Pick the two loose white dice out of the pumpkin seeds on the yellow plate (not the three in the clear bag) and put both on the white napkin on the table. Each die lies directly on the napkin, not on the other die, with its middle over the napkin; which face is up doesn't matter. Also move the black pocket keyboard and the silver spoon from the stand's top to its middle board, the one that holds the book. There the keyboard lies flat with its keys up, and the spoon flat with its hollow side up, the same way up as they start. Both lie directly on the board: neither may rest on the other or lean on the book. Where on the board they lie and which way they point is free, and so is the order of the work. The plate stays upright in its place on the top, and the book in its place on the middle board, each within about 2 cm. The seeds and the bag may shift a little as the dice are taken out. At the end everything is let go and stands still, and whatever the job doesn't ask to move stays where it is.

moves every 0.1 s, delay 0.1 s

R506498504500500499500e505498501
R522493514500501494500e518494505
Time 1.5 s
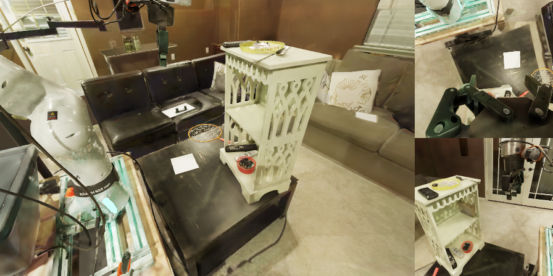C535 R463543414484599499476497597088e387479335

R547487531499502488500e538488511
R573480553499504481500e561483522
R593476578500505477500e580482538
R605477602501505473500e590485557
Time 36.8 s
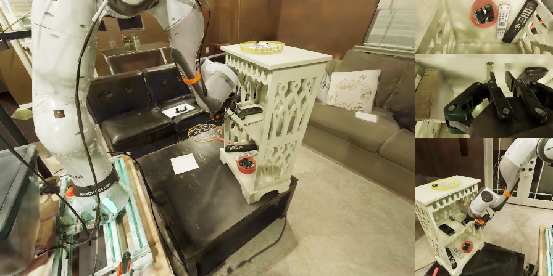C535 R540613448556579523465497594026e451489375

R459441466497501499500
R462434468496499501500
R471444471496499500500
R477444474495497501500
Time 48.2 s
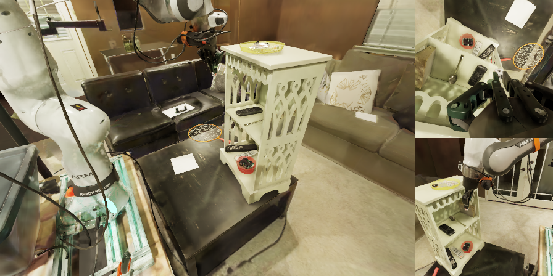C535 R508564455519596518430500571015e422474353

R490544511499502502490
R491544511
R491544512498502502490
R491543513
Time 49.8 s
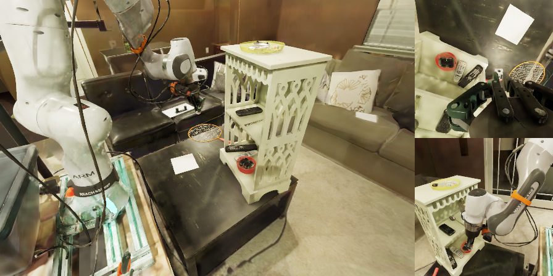C535 R487617468515598514429501570015e431483380

R492547515499503502490
R493548516499503502490
R493548517499503502490
R494548519499503502490
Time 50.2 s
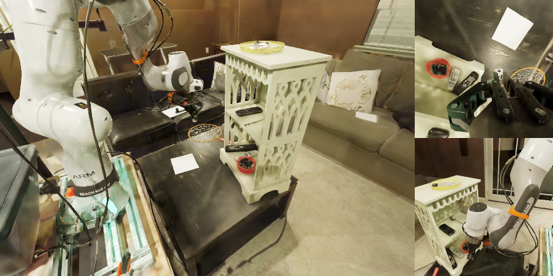C535 R481630470513598513429500570015e433488389

R494549520499504502490
R495549520498504502490
R495550520498504501490
R495551520499504501490
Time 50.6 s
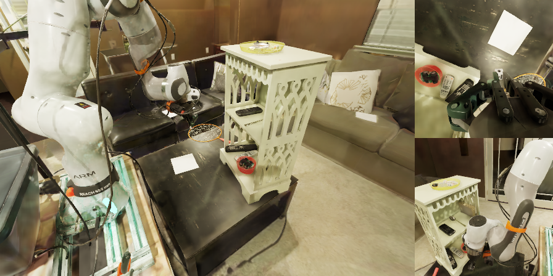C535 R475645474512599512429500570015e435496399

R494551520499504501490
R494552519499503501490
R495552519498503501490
R495552520498504501490
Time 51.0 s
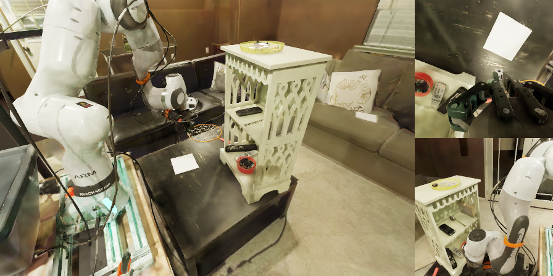C535 R469658477511599510429500570015e435505408

R495552520499504501490
R495553520499504501490
R495553519499504501490
R495554519499504501490
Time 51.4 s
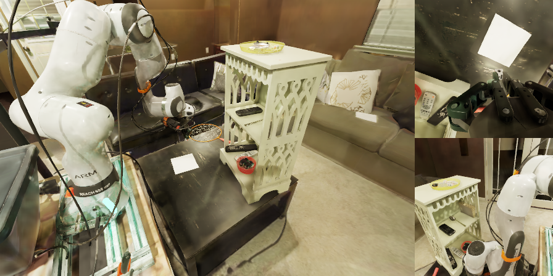C535 R465670480510599509429500570015e435514414

R495554519499504501490
R494554519499503501490
R494555519499503501490
R494555519499504501490
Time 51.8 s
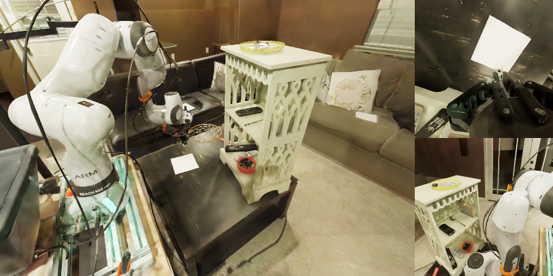C535 R460683484508599508429500570015e435525420

R494556519499504501490
R494556518499504500490
R494557518498503500490
R494557517498503500490
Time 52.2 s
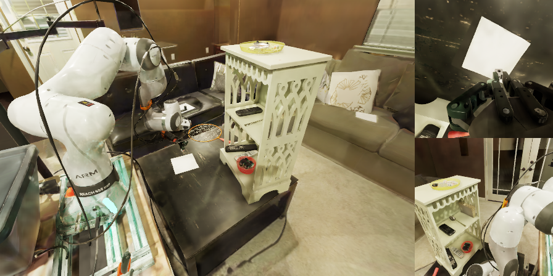C535 R455696487507599508429499570014e434537424

R496557516498503501490
R499554513498504501490
R503545510498504500490
R506540507498504500490
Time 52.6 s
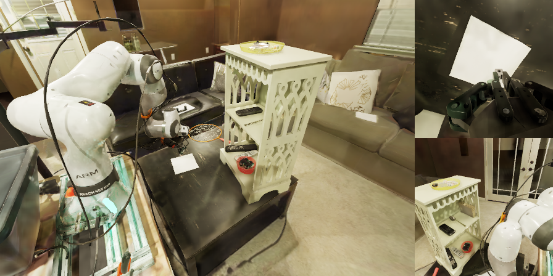C535 R451709491506599508429499570014e432550427

R506535506497504500490
R507531504497503500490
R507527503497503500490
R507524502498503500490
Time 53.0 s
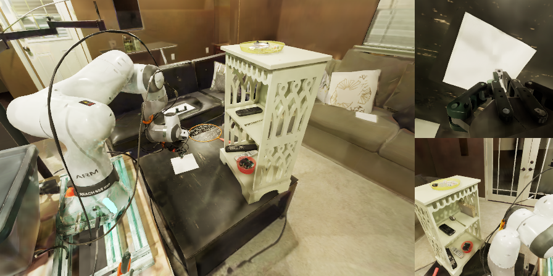C535 R451716492506599508429499570014e432557427

R507522501498503500490
R506521500497503500490
R506520500497503500490
R506520500497503500490
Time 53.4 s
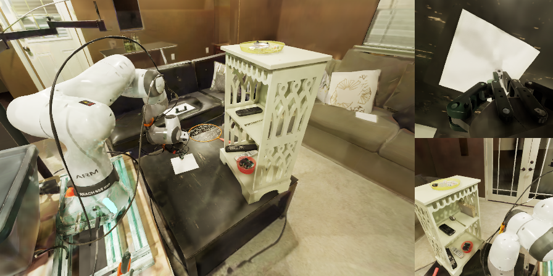C535 R451719493506599508429499570014e432562427

R506518499497504500490
R507515498497504500514
R507512498497503500514
R507510498497503500514
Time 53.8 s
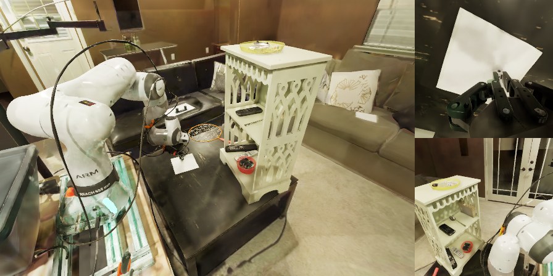C535 R451721493506599508429499570022e432564427

R507509498497503500505
R507509497497503500500
R506508498498502500500
R506506498
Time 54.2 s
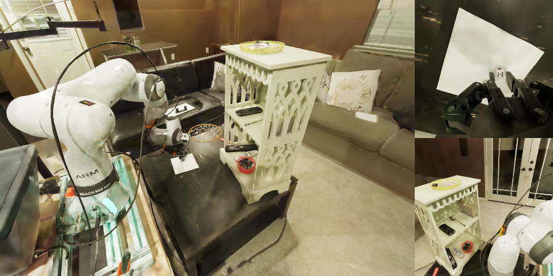C535 R451723493506600506431499572028e432565427

R505504499
R504502499
R502500499
hold
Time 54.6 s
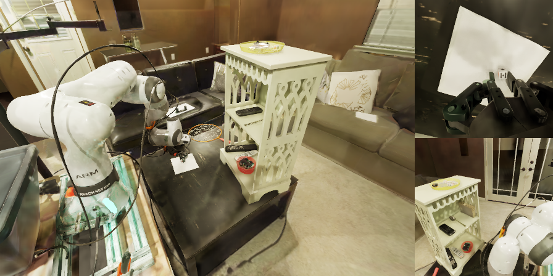C535 R452724493506600506431500573028e432567426

hold
hold
hold
hold
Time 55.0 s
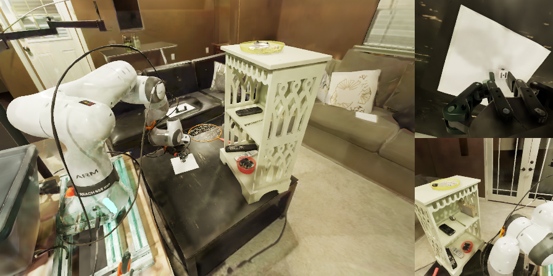C535 R452724492506600506431500572028e432567426

hold
hold
hold
hold
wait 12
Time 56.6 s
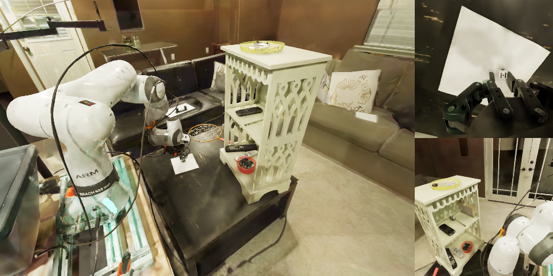C535 R452724492506600506431500572028e432566427

hold
R501489501
R501478500
R505460498501501499500
R509445495
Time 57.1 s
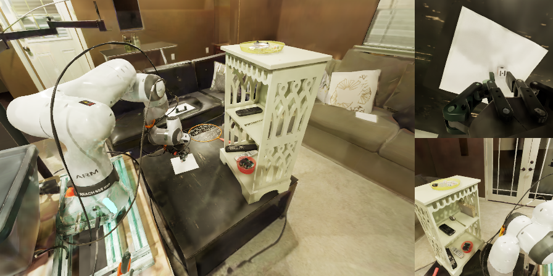C535 R453720493506600506431500572028e432561427

R516432488501502498500
R521424482
R524420477501502499500
R524418474501501499500
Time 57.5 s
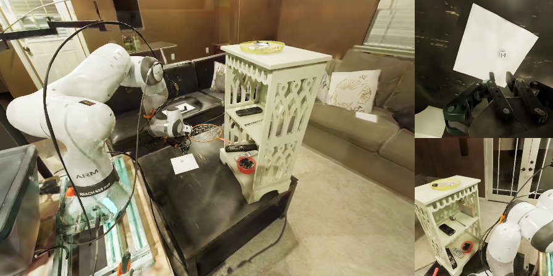C535 R459701491510599508433501574028e433544426

R524419473
R525419473501500499500
R525420474
R526420475
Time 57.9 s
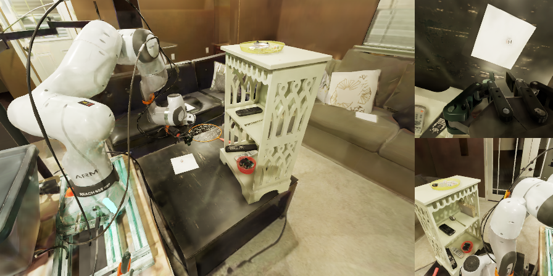C535 R469675485512599510435500576028e435521418

R525421476500498499500
R526420476500499499500
R527420477
R527420477500498499500
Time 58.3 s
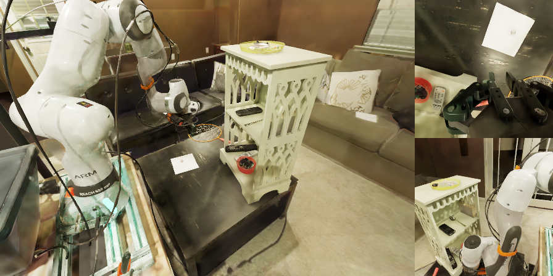C535 R476656480513599511436500577028e436505407

R529420478500498498500
R530420478
R530420479500498498500
R531420480501498497500
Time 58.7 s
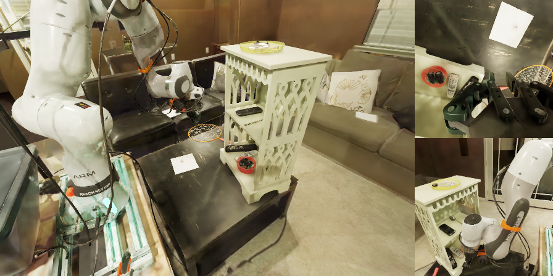C535 R484633474514598512437499578028e435491393

R532420480501499497500
R533420480500499497500
R534420480500499496500
R535420481500499496500
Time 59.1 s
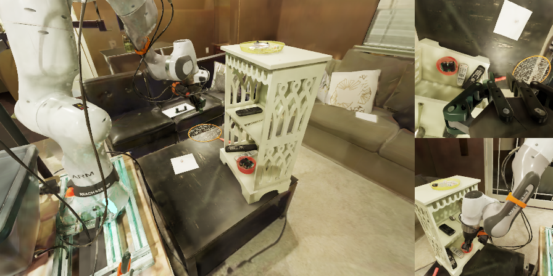C535 R492610468515598513438499579028e431482377

R536420481500499496500
R537420482500499496500
R539419483500499496500
R540418485500499495500
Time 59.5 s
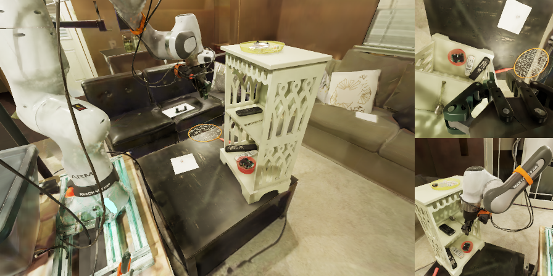C535 R499588462516598515439498579028e426477364

R541418486500499495500
R542418486500500495500
R542418485500500496500
R543418485500500496500
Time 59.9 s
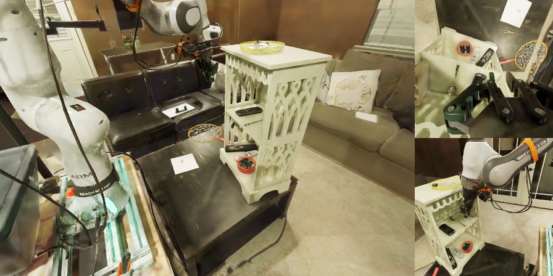C535 R507566456519597517439498579028e423475355

R544419486499500496500
R545419487500501496500
R549428491500501496500
R552436495500501496500
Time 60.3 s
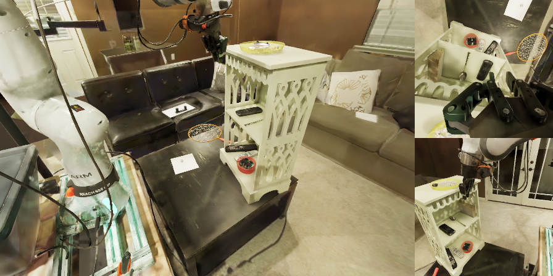C535 R517544451521596518440498580028e422474351

R555450500499501496500
R558461504499501497500
R562473509498501497500
R565480512498501497500
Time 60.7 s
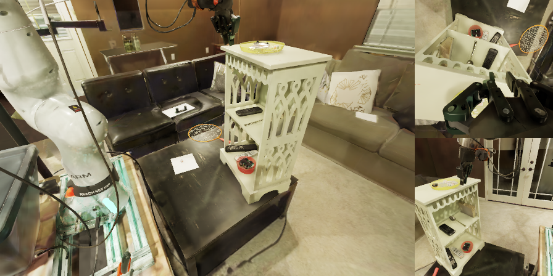C535 R528531448523595520441497581028e425475354

R567487515498501497500
R567491517498501497500
R567493517498501497500
R567494517498500497500
